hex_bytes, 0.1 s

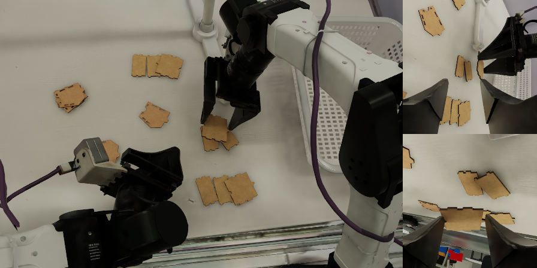R 90 647 290, -28 95 -15, 96 27 -9, 57. L -14 605 192, 10 36 93, 56 -79 25, 44. Camera 719, 8 93 37, 100 -9 0

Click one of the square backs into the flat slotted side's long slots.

7EF7AC7F182D7DD81783A7B581C7F97ED8167CF7CF
